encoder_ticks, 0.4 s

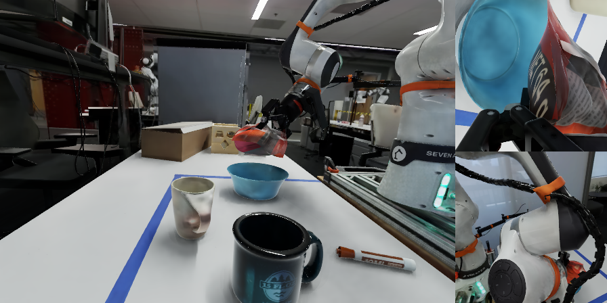R joints -15 -7 -37 -162 75 133 -61, 332 -186 162, 66 39 -65, 54 36 76, 73. Camera 500 466 258, -9 -97 -22, -100 8 6
1876,1964,1623,210,2896,3564,1359,73

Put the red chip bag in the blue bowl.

1928,2056,1685,262,2791,3598,1553,73
